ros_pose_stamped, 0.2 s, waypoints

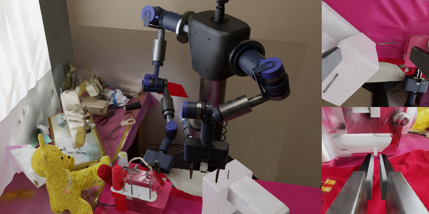R 449 133 29, 81 54 -23, 55 -84 -1, 7. L 410 486 334, 0 1 -100, 69 -73 -1, 90. Camera 1116 1241 1359, -46 -69 -56, -83 56 0
right_pose: {position: {x: 0.4490, y: 0.1335, z: 0.0294}, orientation: {x: -0.751, y: -0.222, z: -0.595, w: 0.181}}
right_gripper: {position: 0.0067}
left_pose: {position: {x: 0.4099, y: 0.4863, z: 0.3337}, orientation: {x: -0.930, y: -0.369, z: -0.003, w: 0.005}}
left_gripper: {position: 0.0897}

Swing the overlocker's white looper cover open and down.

right_pose: {position: {x: 0.4461, y: 0.1345, z: 0.0276}, orientation: {x: -0.754, y: -0.226, z: -0.591, w: 0.177}}
right_gripper: {position: 0.0235}
left_pose: {position: {x: 0.4099, y: 0.4862, z: 0.3338}, orientation: {x: -0.929, y: -0.369, z: -0.002, w: 0.005}}
